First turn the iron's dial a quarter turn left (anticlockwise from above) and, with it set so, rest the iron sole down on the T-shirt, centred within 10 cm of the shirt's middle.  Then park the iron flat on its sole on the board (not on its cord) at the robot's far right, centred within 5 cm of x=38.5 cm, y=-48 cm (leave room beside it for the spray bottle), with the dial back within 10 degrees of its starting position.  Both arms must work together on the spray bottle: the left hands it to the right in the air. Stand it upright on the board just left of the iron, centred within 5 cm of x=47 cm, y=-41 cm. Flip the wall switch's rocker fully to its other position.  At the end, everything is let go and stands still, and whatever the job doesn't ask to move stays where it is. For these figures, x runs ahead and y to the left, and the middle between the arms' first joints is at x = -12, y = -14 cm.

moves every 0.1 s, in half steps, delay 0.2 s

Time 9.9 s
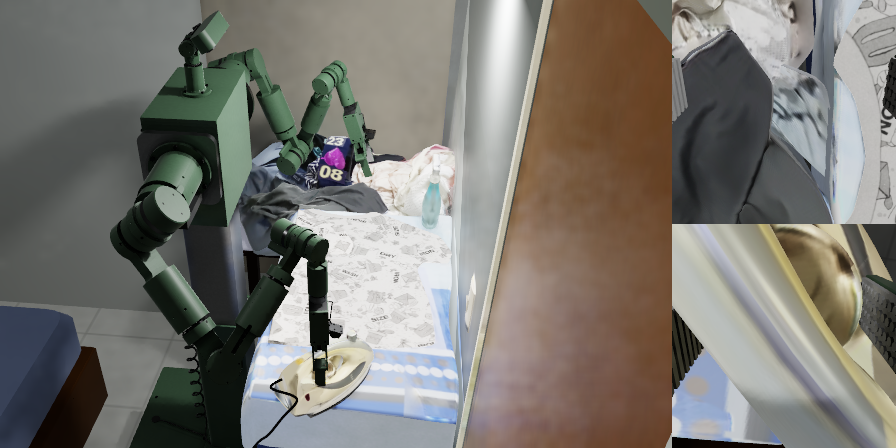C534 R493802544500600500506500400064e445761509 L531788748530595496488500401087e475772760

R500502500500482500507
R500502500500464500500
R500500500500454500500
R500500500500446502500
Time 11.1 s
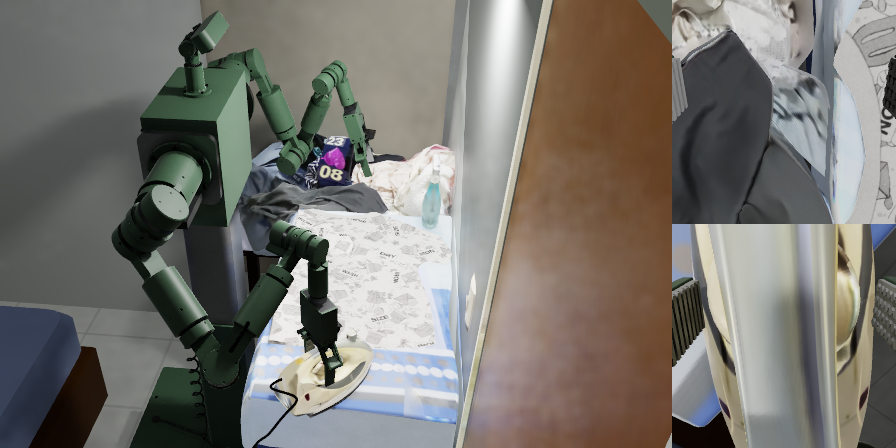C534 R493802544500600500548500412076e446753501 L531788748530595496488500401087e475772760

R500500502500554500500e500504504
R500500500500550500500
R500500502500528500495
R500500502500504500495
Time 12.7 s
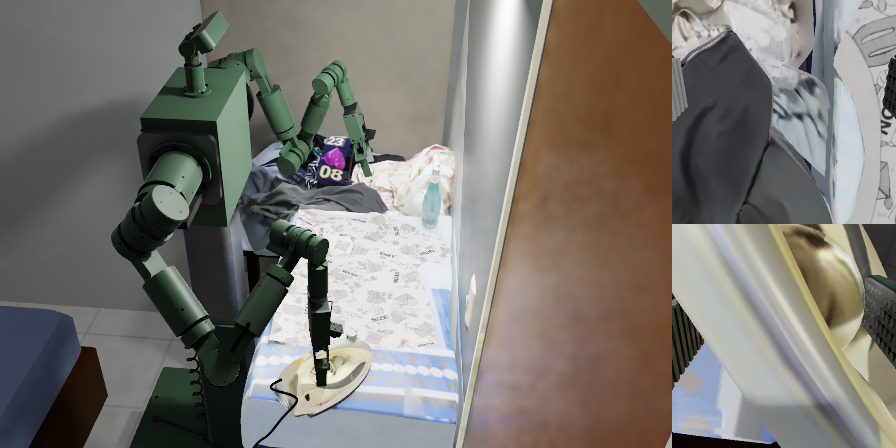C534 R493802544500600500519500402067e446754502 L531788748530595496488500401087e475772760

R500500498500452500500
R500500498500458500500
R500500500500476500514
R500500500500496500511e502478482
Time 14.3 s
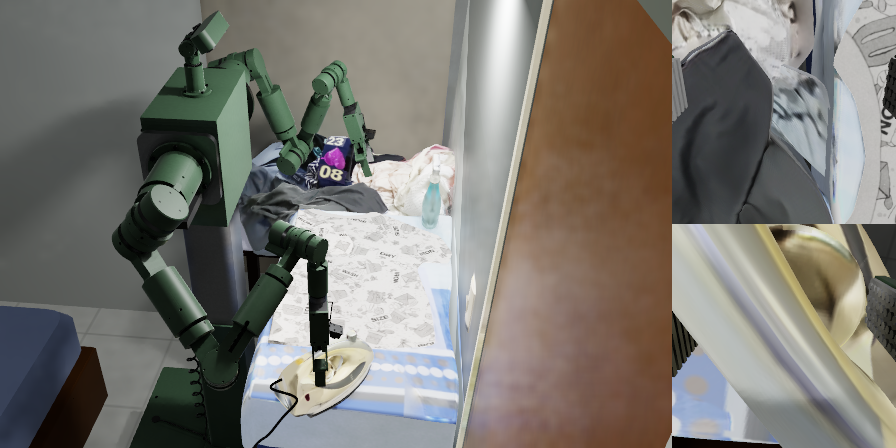C534 R493802544500600500506500400070e446752500 L531788748530595496488500401087e475772760

R500500500500500500495
R500500500500500500495
R500500500500500500495
R500502500500482500507
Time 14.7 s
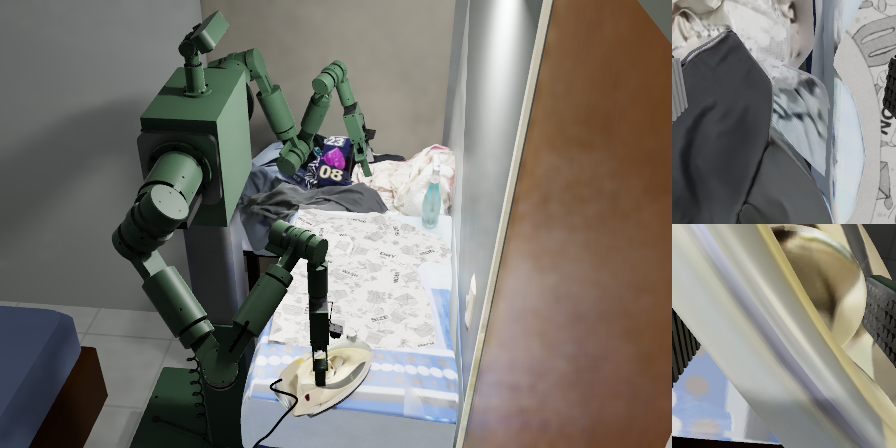C534 R493802544500600500506500400068e446752499 L531788748530595496488500401087e475772760

R500502500500464500500
R500502500500454500500
R500500500500446500500
R500500498498452500500
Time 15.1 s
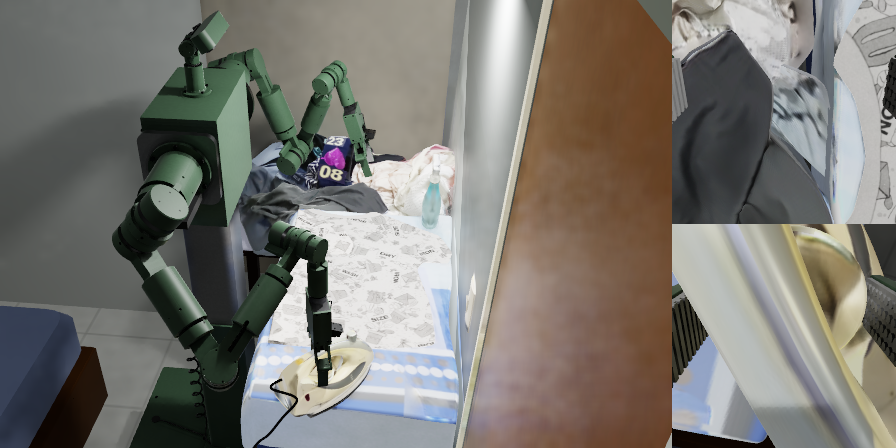C534 R493802544500600500529500404068e446750498 L531788748530595496488500401087e475772760

R500500498498458500500
R500500500500476500514
R500500500500496500511e500480484
R500500500500500500509e500482486
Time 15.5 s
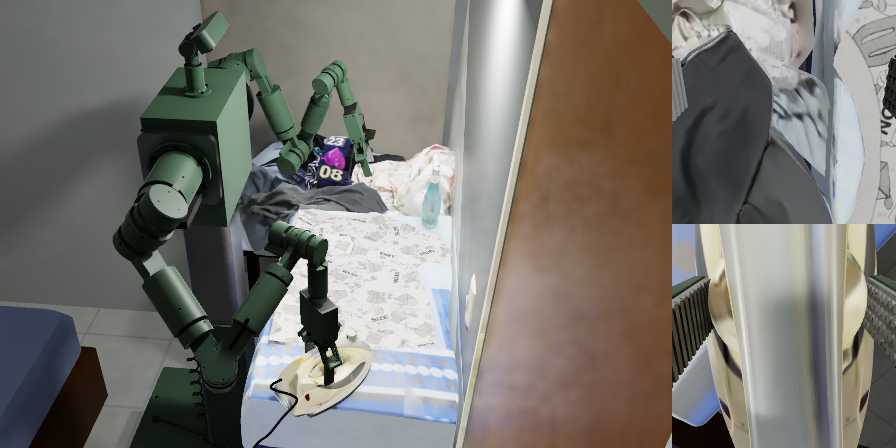C534 R493803544500600500556500417069e446748497 L531788748530595496488500401087e475772760

hold
hold
hold
hold
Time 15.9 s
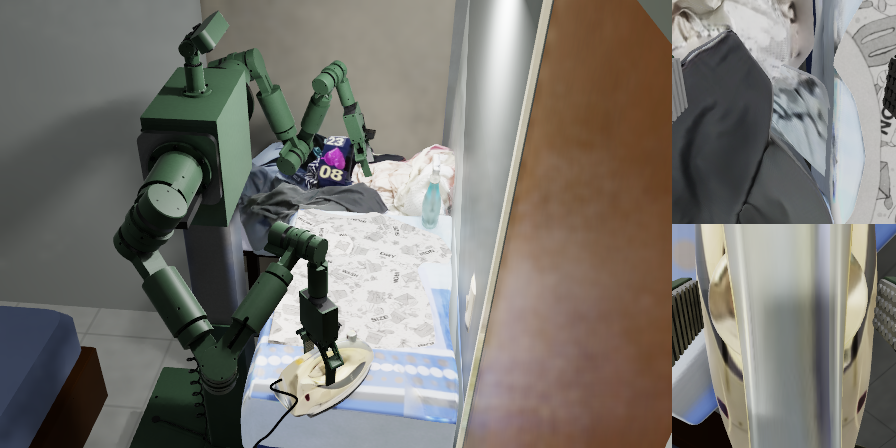C534 R493802544500600500556500417077e445746495 L531788748530595496488500401087e475772760

R500486500507498491500
R502472502514498482500
R504466502519498474484
R509462505522496467484e396476439
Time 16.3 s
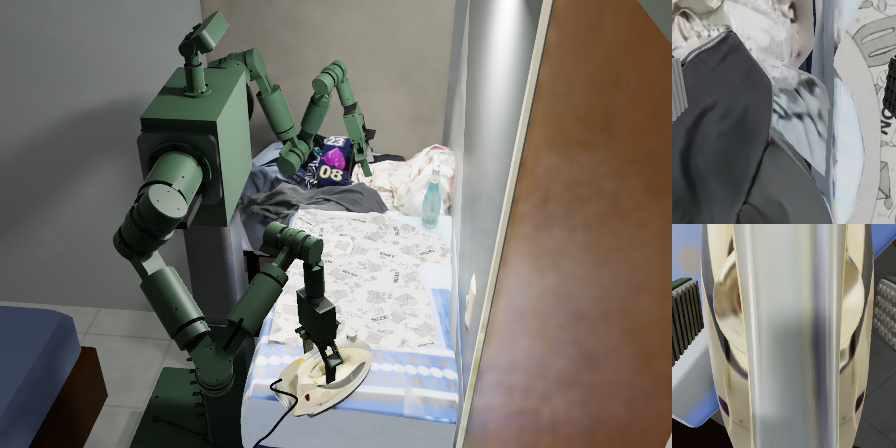C534 R493799544507600505557500418077e440745491 L531788748530595496488500401087e475772760

R506472501517496474477e406470448
R504484498512498481492
R502492500507500489460
R496500496502500498460
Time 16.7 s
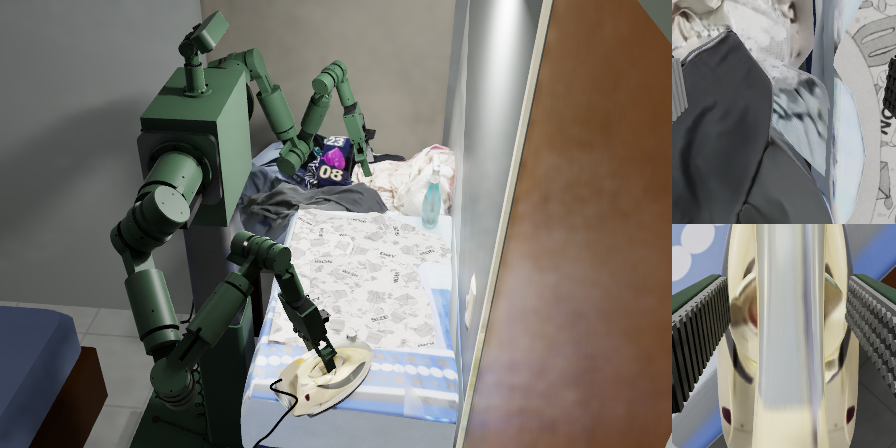C534 R495793546527594520559500419050e425742483 L531788748530595496488500401087e475772760

R500500500500500500461
R500500500500500500464
R500500500500500500464
R500500500500500500464
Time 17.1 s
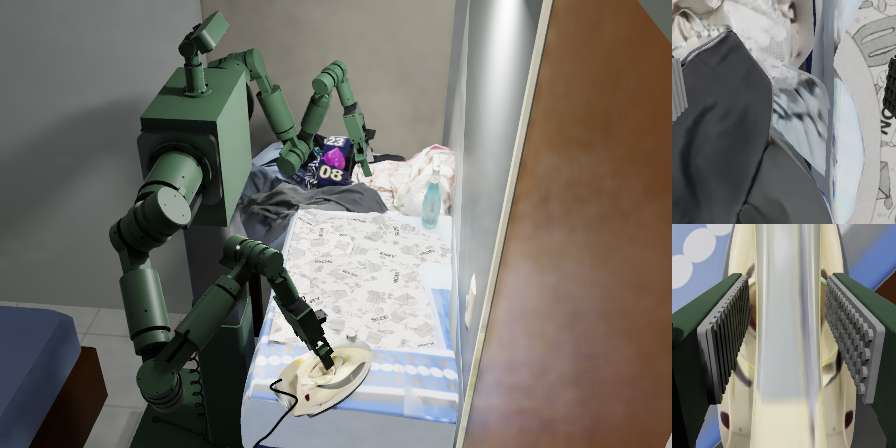C534 R495793546528594520559500419036e421742482 L531788748530595496488500401087e475772760

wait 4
R500480504
R501460508
R512446537500502500490
R517442560500506500490
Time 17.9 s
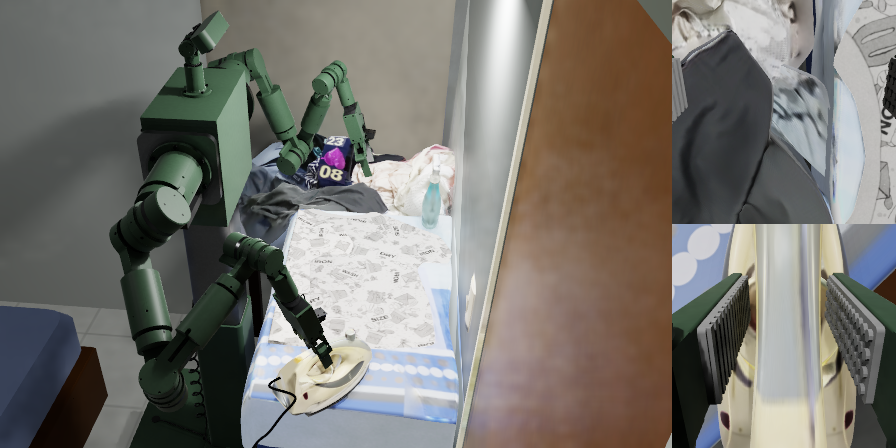C534 R494789546527594520559500419036e426741484 L531788748530595496488500401087e475772760

R524462588502508496490e610502550
R526486604500510498490
R522496608500510500490
R524496608500510498490
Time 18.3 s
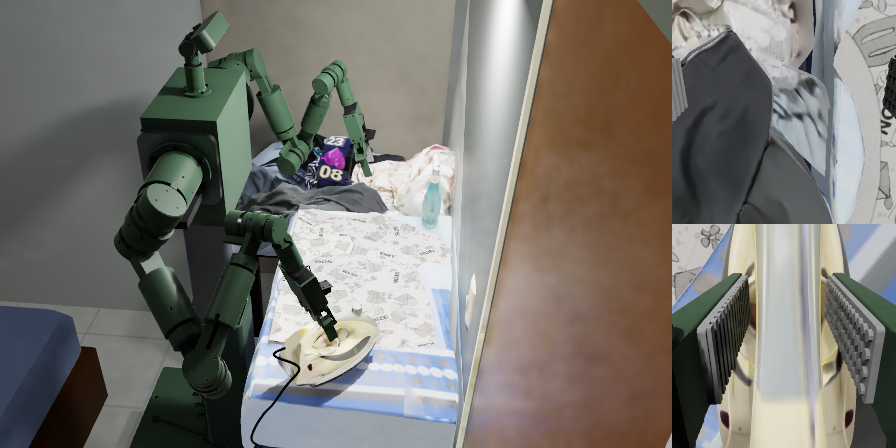C534 R498782563528594517553500415036e446742494 L531788748530595496488500401087e475772760

R522498608500510498490e586526615
R522496608502510498490e573530627
R519498613502510500490
R522498608500510500490
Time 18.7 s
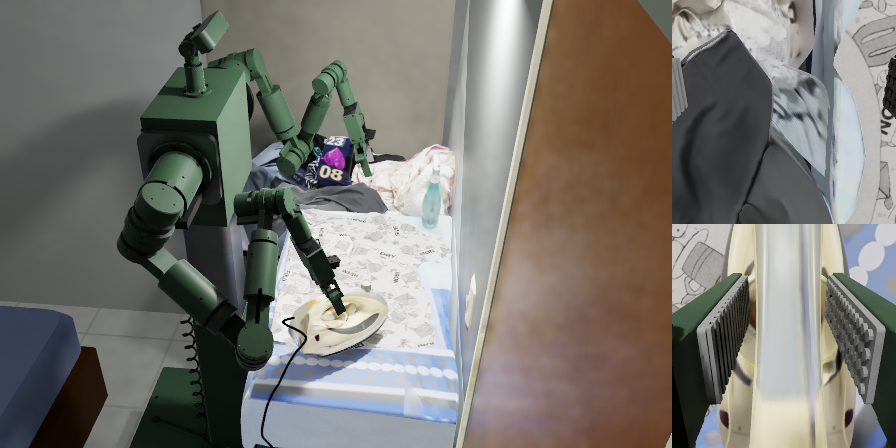C534 R503782585531594515545500411036e465745515 L531788748530595496488500401087e475772760

R522498608500510500490e538508622
R522498608500512500490e525512628
R519500611502512500490
R520498606500512500490
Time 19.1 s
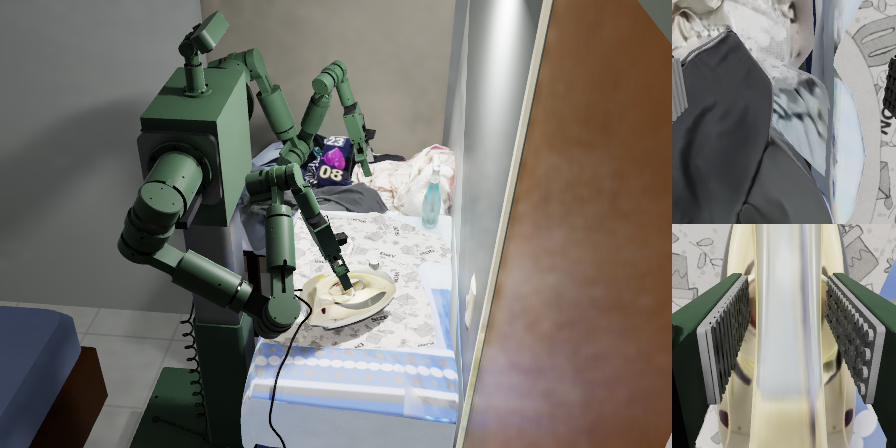C534 R508782608531594512536500407036e474745540 L531788748530595496488500401087e475772760

R520496606500512500490e503492614
R520496608500510498490e489496618
R516506603502510500490
R517512595502510500490
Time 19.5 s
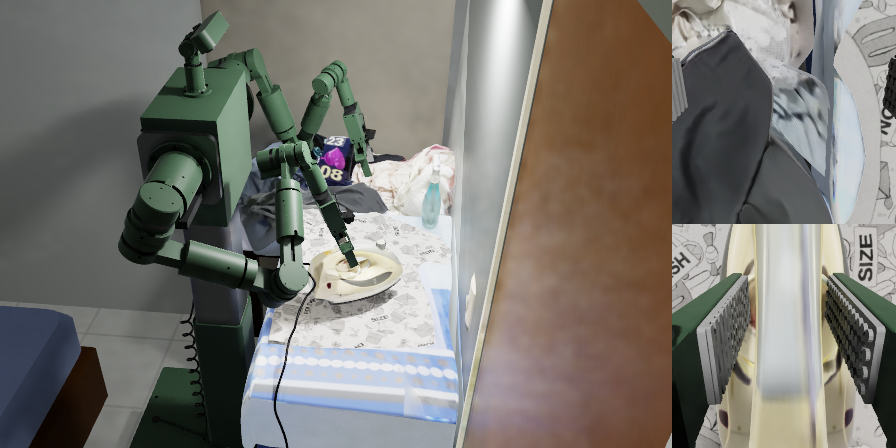C534 R513782631533594509528499404036e476743562 L531788748530595496488500401087e475772760

R514518567
R507520543e479510543
R504512518e481516528
R497504508
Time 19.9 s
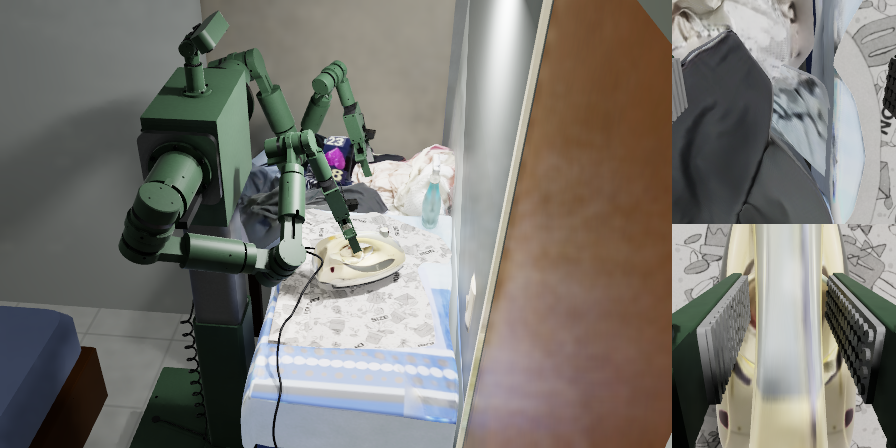C534 R517785645534594508523500403036e474741575 L531788748530595496488500401087e475772760

hold
hold
R500514500
R500530500
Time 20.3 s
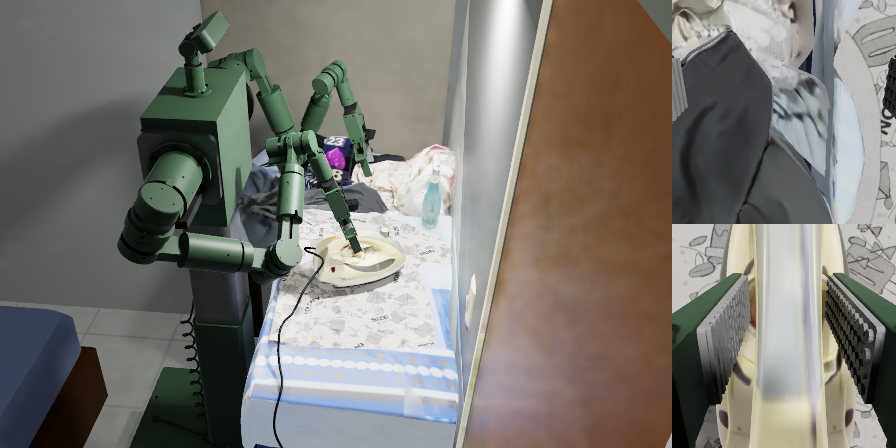C534 R516786646533594508523500403036e472743577 L531788748530595496488500401087e475772760

R500530498
R500524500
R500512500e489512505
Re493508507
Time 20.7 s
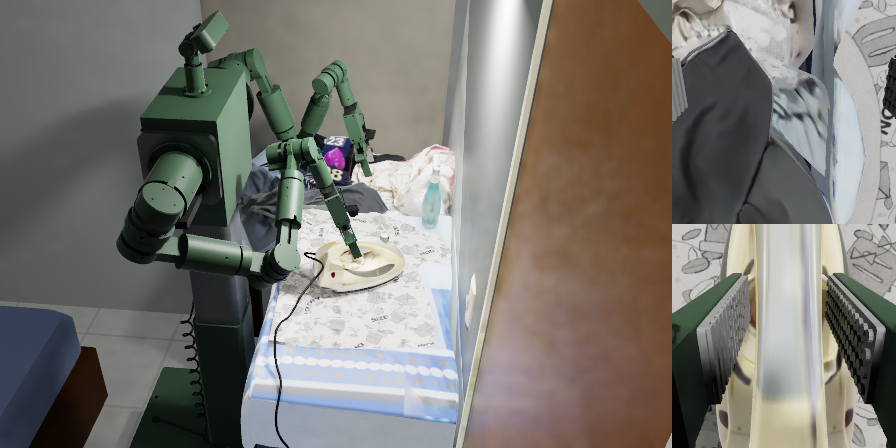C534 R516792646533594508523500403036e471746576 L531788748530595496488500401087e475772760

hold
hold
hold
R500500500500500500524
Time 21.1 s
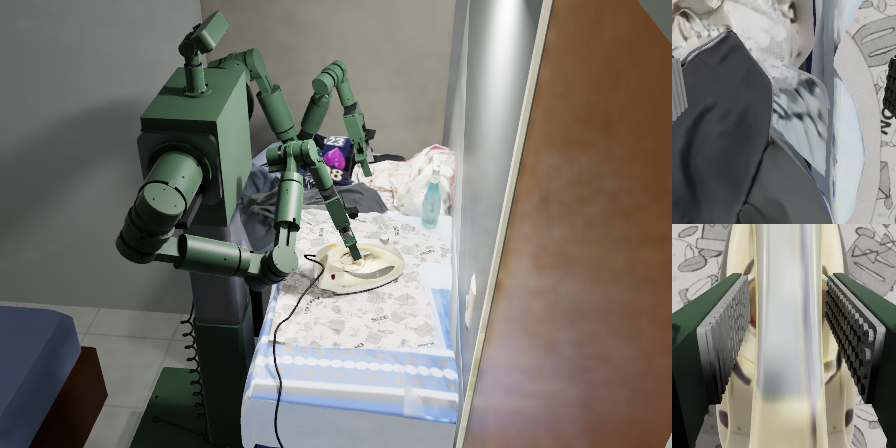C534 R516792646533594508523500403036e470747577 L531788748530595496488500401087e475772760

R500500500500500500524
R500500502500500500523
R500500500500500500510
hold
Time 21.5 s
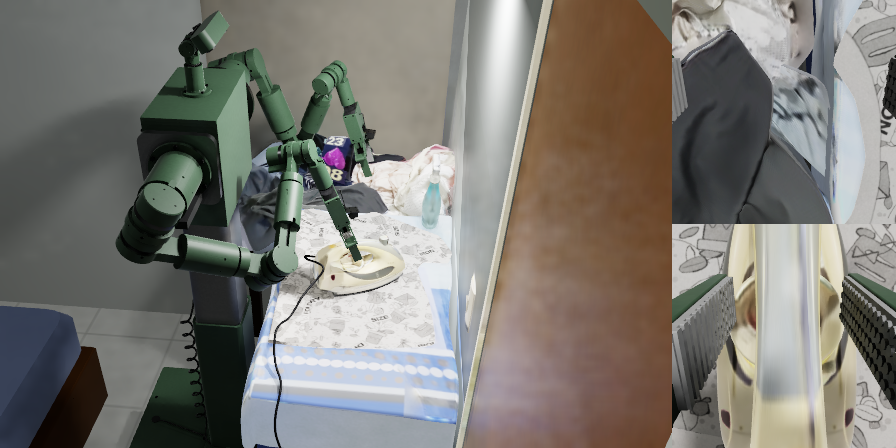C534 R516792646533594508523500403057e470747577 L531788748530595496488500401087e475772760

hold
hold
R496508498497492506508
R492514499495484513508
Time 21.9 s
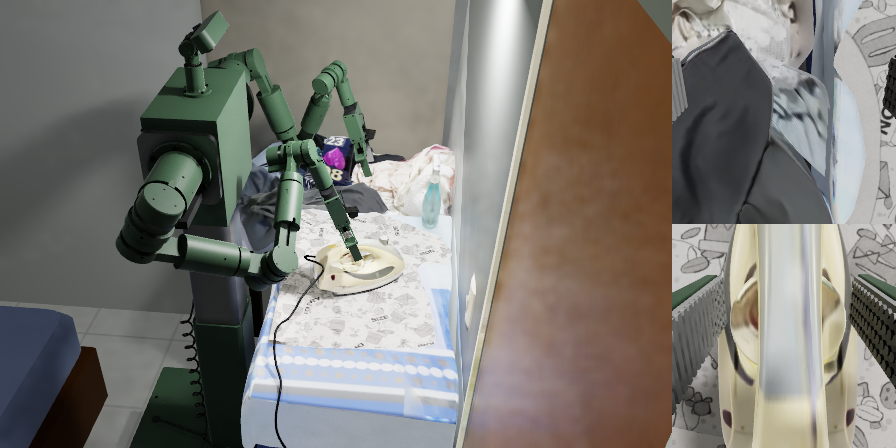C534 R516792646534594508524500403058e470746577 L531788748530595496488500401087e475772760

R490518499494476519514
R488524497491468523511
R490528497489468523511
R494530497488468521507e503476528
